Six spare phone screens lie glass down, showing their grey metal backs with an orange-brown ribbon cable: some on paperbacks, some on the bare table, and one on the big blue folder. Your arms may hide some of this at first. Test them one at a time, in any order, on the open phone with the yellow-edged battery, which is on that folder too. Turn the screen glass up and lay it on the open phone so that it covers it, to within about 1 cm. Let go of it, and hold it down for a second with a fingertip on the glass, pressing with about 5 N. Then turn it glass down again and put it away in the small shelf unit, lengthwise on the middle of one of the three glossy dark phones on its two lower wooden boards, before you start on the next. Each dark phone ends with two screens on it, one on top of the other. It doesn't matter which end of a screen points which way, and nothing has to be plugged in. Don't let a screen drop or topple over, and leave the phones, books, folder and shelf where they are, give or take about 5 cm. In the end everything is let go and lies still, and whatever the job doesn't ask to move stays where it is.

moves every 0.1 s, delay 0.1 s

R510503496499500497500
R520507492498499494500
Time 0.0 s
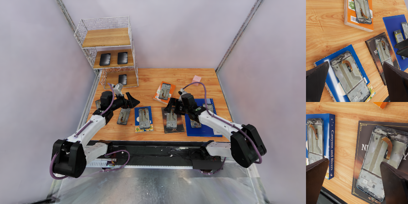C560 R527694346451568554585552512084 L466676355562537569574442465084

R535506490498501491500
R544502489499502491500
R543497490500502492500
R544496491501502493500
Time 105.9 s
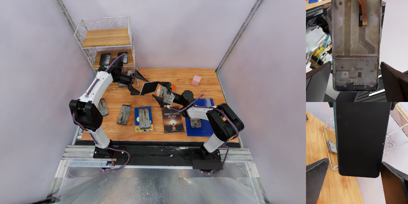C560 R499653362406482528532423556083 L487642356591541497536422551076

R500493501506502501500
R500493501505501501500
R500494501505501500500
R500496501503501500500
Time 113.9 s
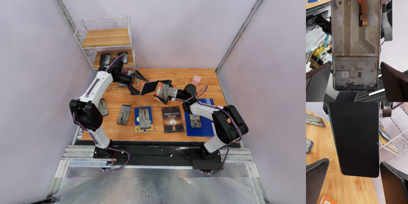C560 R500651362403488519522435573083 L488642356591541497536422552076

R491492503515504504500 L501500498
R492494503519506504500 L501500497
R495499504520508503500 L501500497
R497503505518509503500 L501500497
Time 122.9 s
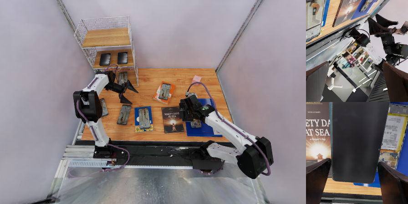C560 R555693336500586552600498503076 L467672358582556493552429548084

R505522487491501498490
R505522487491502498490
R505521487491501498490
R505522487491501498490
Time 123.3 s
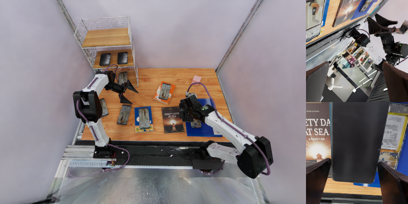C560 R556693336501586551600498503076 L467672358582556493552429548084

R505519488492501498490
R503512491494501499490
R501504495
R501501497
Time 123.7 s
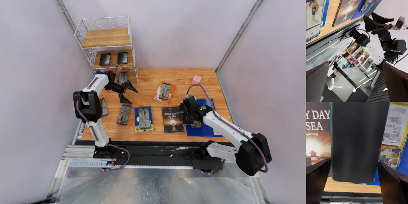C560 R557698334502589546600496502076 L467672358583556493552429548084

R501500498
R501500498
R501500498
hold
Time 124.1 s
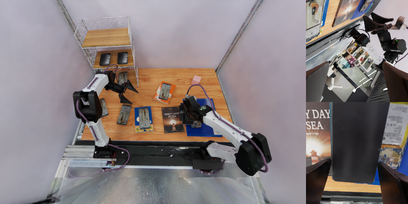C560 R557698333502589545600497502076 L467672358583556493552429548084

hold
hold
hold
hold
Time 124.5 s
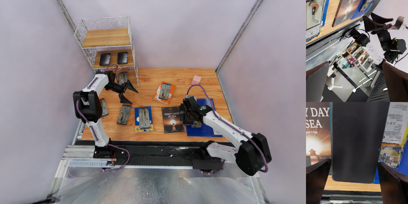C560 R557699333503590544600496502076 L467672358583556493552429548084

hold
R505499500501497499490
R509500499500493499490
R522500497500492499490
R533501495500492499490
R539501497503495500490
R538501500505498500490
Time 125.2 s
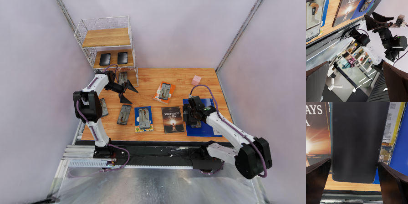C560 R564699332503590543600496502076 L467672358583556493552429548084

R523501501504497500490
R512505506505496500490
R505509509505496501490
R502516507505497501490
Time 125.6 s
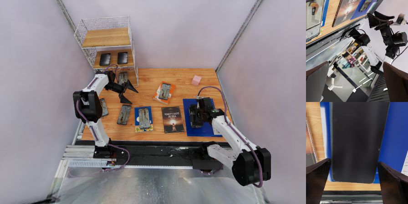C560 R574700331504590544600495499076 L467672358583556494552429548084

R502518506504498501490
R499514507504497500490
R498511508504497500490
R498508508504497500490
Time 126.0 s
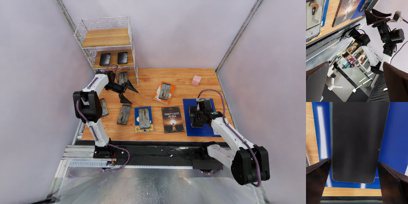C560 R575705330505590544600495499076 L467672358583556494552429548084

R498509506503497500490
R498507505503497500490
R498507504502497500490
R499507503502497500490
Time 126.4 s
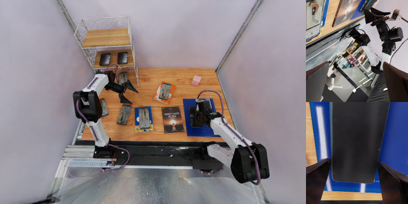C560 R575708331505590544600495499076 L467672358583556494552429548084

R499506503502497500490
R499506502502497500490
R498505503501497500490
R498503504502497501490
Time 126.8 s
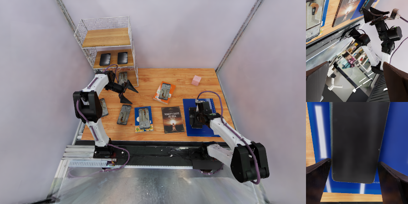C560 R575710330505590544600495499076 L467672358583556494552429548084

R498502504502497501490
R498501504503497501490
R498500504503497500490
R498500504502498500490
